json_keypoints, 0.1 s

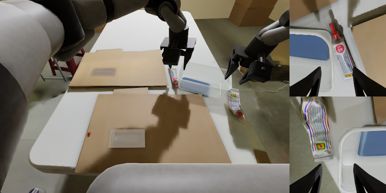R 429 -241 67, 3 14 -99, 35 93 15, 45. L 496 -64 68, -1 -15 -99, 36 92 -14, 46. Base. Camera 63 56 365, 69 -1 -73, 0 -100 1
{"right": {"points": [425.1, -258.2, 185.4, 417.8, -271.3, 61.9, 440.5, -210.7, 71.5]}, "left": {"points": [496.9, -46.3, 186.5, 507.5, -33.9, 63.1, 483.9, -94.6, 72.5]}, "base": [0.0, 0.0, 0.000]}

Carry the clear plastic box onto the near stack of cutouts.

{"right": {"points": [429.4, -259.8, 178.7, 426.5, -269.9, 55.7, 447.1, -216.7, 64.4]}, "left": {"points": [495.8, -50.8, 174.0, 506.4, -43.4, 51.4, 485.6, -95.8, 59.7]}, "base": [-0.1, 0.0, 0.000]}
